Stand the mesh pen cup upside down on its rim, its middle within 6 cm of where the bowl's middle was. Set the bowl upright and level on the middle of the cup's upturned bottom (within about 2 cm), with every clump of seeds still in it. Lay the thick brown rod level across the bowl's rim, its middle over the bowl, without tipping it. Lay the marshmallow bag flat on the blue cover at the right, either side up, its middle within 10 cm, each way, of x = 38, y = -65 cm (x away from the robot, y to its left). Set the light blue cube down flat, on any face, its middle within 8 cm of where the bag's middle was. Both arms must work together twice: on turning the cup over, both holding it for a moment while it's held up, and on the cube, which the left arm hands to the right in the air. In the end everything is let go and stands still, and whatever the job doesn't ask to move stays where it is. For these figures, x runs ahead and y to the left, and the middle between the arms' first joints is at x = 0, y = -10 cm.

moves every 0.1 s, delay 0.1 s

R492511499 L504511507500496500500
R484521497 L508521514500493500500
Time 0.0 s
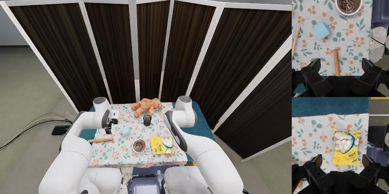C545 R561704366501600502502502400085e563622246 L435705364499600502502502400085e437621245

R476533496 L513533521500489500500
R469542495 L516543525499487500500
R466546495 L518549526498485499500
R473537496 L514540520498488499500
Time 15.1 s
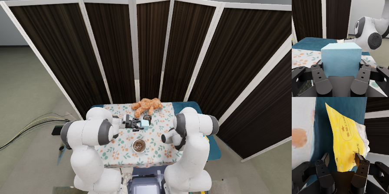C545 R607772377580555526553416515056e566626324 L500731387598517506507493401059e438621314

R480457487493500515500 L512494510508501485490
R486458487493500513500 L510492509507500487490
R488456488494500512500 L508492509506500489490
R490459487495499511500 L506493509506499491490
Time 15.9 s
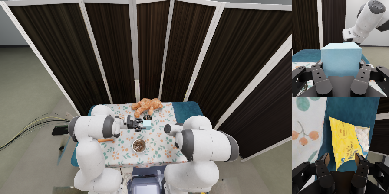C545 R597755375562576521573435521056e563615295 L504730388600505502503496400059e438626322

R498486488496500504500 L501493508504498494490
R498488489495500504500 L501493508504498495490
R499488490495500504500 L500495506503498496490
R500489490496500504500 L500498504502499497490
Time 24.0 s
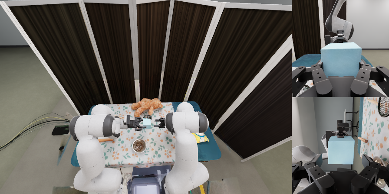C545 R522729391400500495500600500085e556632334 L504729390600500504504500400059e437627324

hold
hold
hold
R500502499
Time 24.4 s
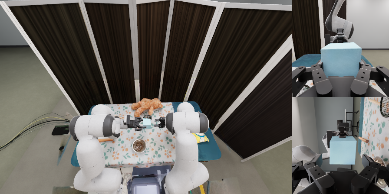C545 R522728391400500495500600500085e556632333 L504729390600500504504500400059e437627324

R500502499
R500502500
hold
hold
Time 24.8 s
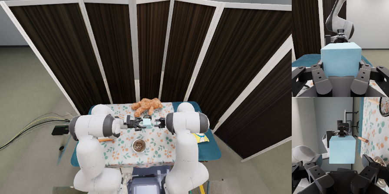C545 R522728391400500496500600499085e556632333 L504729390600500504504500400059e437627324

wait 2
R489501500
R479501500
R468501500
R461500501
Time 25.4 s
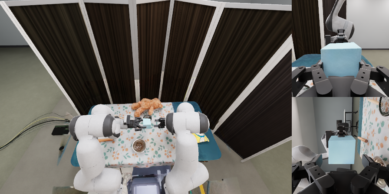C545 R519729390400501495501600500085e555631332 L504729390600500504504500400059e437627324

R462499502
R466499502
R475499503
R482498504
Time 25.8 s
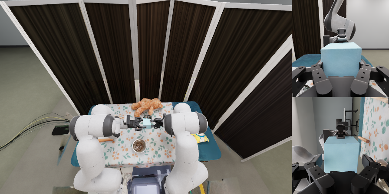C545 R510729389400501494501600501085e553630330 L504729390600500504504500400059e437627324

R489498504
R494498504
R496499504499502501460
R496499504499502501460
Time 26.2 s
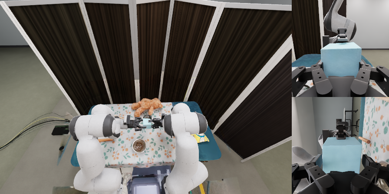C545 R507729389400501494501600501081e552629329 L504729390600500504504500400059e437627324

R496499505499502502460
R496499505500502502460
R496499504500501501460
R497500503500501501460 L502499499
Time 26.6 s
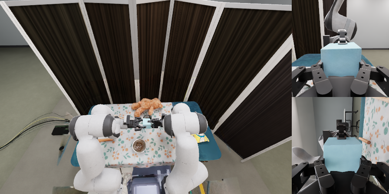C545 R507729389400501495501600500060e552629329 L504729390600501505505500400059e437627324

R497500503500500501460 L502499499
R497500502500500501460 L503499498
R498500502 L503499498
R498500502 L503499498
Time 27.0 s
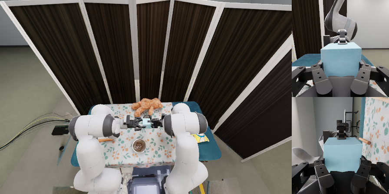C545 R507729390400501495501600500060e552629329 L503729390600501505505500400059e437627324

R498500502 L503500498
R498500502 L503500498
R498500502 L503500498
R498500501 L504500498
R499500501 L504500498500500500526
L504500497500500500526
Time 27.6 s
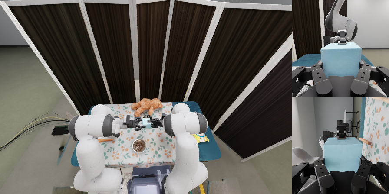C545 R506729390400500496500600500060e552629329 L503729390600501505505500400059e437627324

L504500497500500500526
L503500498500500500520
R502501500 L500501500500500500511
R505502501 L496501503
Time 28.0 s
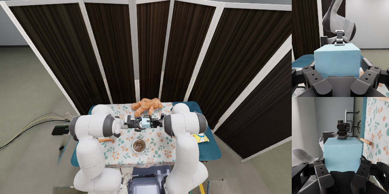C545 R505728390400499496499600500060e552629329 L505728389600500503503500400084e438627324

R506502501 L494501504
R506502500 L494501504
R505503499 L494501504
R503503498 L495500503
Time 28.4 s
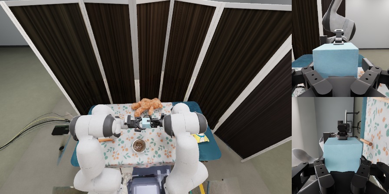C545 R506728391400500496500600500060e552630329 L505729389600501503503500400085e438627324

R502502498 L497500502
R501501498
hold
R513500498 L488500499
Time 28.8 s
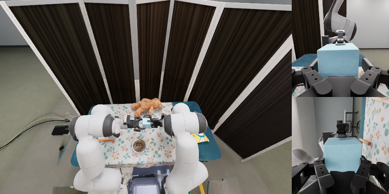C545 R506729390400500496500600500060e552630330 L504729390600501504504500400085e437627324

R526501497 L475500499
R533504494500500494490 L468501506500500505460
R536507491500501488490 L467501512500500509460
R529510487501501482490 L481500520500501516463
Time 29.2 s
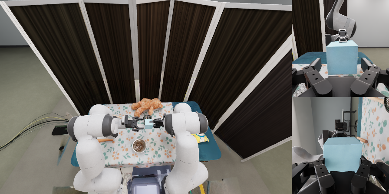C545 R513731390400504495504600499060e554629330 L498730391600503506506500400077e436626323

R521510485502501477490 L496500526499502522473
R515508481502501475490 L510499531498502526482
R511506477501501474490 L518499533498502527492
R510506474501502474490 L522500533498502528500
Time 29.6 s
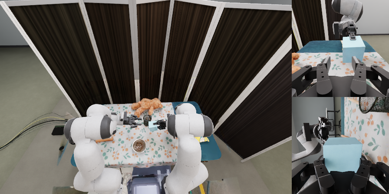C545 R523738388404527494527596501060e557625324 L493732398597524506506502400045e437624319

R510506473502502474490 L522502533497502528500
R511507472502502475490 L520504534497501528500
R511507471502502475490 L519504535498500527500
R512508471502502475490 L518505536498500527500
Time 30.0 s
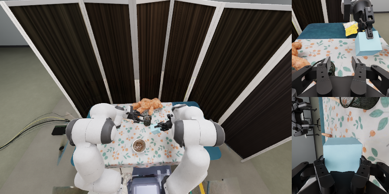C545 R528743383416554494554584502060e560619310 L498732407586550505505502400045e441622315

R511508472502502475490 L519506537498500527500
R510509472503502475490 L519507538498500527500
R510509472503501475490 L520510539498499527500
R510510472503501475490 L520514539498499527500
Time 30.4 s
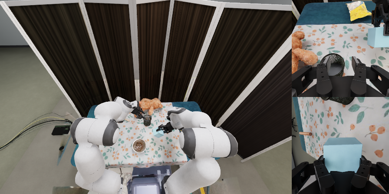C545 R535748377434575494575566502060e565615299 L501732416569572504503502400045e445622315

R511511472503501475490 L519518538498499527500
R512511473503501475490 L517522536498498528500
R514512473504501475490 L515524535498498528500
R516512474504501475490 L514527532499498528500
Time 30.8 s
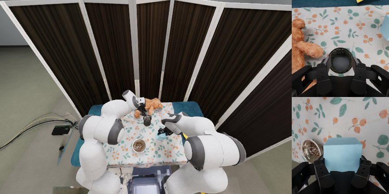C545 R540752372457590494590543504060e567614291 L504735423547588502502501400045e451625320

R517513474504501475490 L513529529499498528500
R516514476504501475490 L511532524499498527500
R515515478504501474490 L509534520499498527500
R512519481504501479490 L506531515498498523500
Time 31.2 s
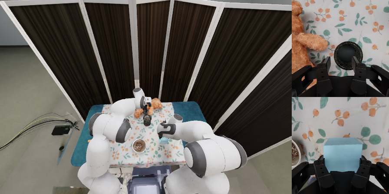C545 R546757366483599496598517505060e566614287 L506741429522598502503501400045e458631325

R510524483504501485490 L504528512498498520500
R508530487503501492490 L503521510499498515500
R506535490502501496490 L501516509499498511500
R504531493 L501510507499498508500
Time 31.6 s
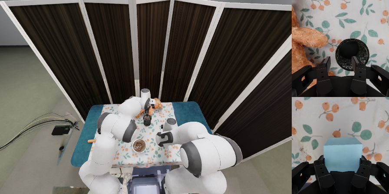C545 R549763362499600499600501505060e562614289 L507748431505600501503501400045e465636329

R501527495 L501506506499499506500
R500517497 L501504505499499504500
R499510498 L502503504499499504500
R498504500502500500525 L503504503499499504500
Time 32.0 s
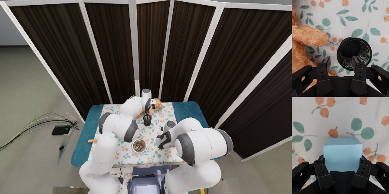C545 R550770361500600498600500505060e560615297 L506749432503600501503501400045e466638330

R498501501502500500525 L503504502499499504500
R498501501502500500525 L504504502499499503500
R498501500502500500518 L503504502
R498501499501500500510 L501503502
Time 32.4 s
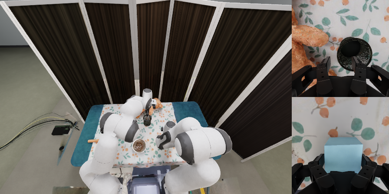C545 R550771361500600499600500505079e560615298 L507750432500600500503500400045e467639330

R499501498 L499501502
R500501497
R501501497 L499498500
R501501498 L499498499
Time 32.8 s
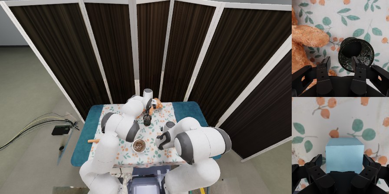C545 R549771361500600499600500505085e559615299 L507751433499600500504500400045e468640331

R500500498 L500499498
L500499498
L500499498
L500499498
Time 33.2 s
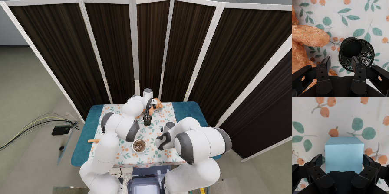C545 R550771361500600499600500505085e560615298 L507751433499600500504500400045e468640331

R500489500 L500499498
R500479500 L500499498
R500469500 L500499498
R500463499 L500499498
R500462498 L500499498
R500465497 L500499498
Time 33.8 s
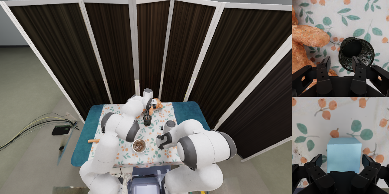C545 R549766362500600500600500505085e561614292 L507751433499600500504500400045e468640331

R501471495 L500499498
R501476494 L500499498
R501480494 L500499498
R501482493 L499500498
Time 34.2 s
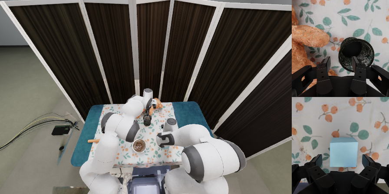C545 R549759363500600501600500505085e563614283 L507750433499600500504500400045e468640331

R500486493 L499500498
R500486494 L499500498
R500485494 L499500499
R501487494
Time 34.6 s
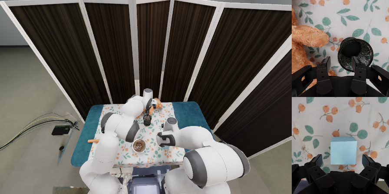C545 R549756362500600501600500505085e564614279 L507750432499600500504500400045e468640331

R501489494
R501491494
R501493494
R501494494
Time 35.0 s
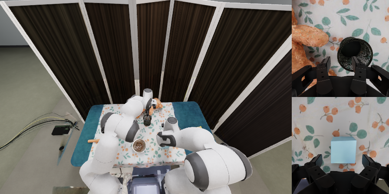C545 R549755362500600501600500505085e564614277 L507750432499600499504499400045e468639330

R501494494
R500494496
R500495497
R500497499
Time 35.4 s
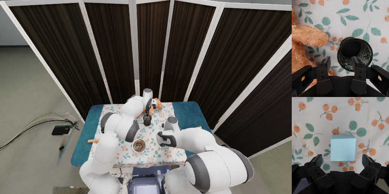C545 R550754361500600499600500505085e565614276 L507750432499600499504499400045e468639331

hold
hold
hold
hold
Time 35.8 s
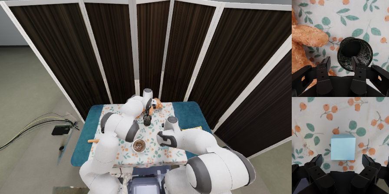C545 R550753361500600499600500505085e565614274 L507750432499600499504499400045e468640331

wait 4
L501513502
L501525503
L501535503
L501543504
L501539504
L502532505
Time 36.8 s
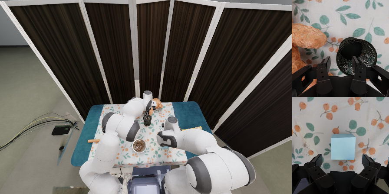C545 R550753361500600499600500505085e565614274 L507758432499600499504499400045e468642332

L502520505
L503511505
L503505505501500499460
L504504505501500499460
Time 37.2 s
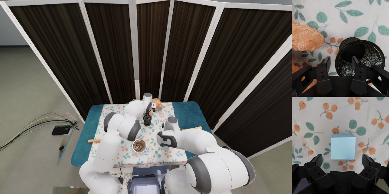C545 R550754360500600499600500505085e565614274 L506763432498600499504499400044e470644334

R499499502 L503504504501500499460
R499499502 L503504503500500499468
R499499502 L503504503500500499477
R499499502 L503503502500500499487
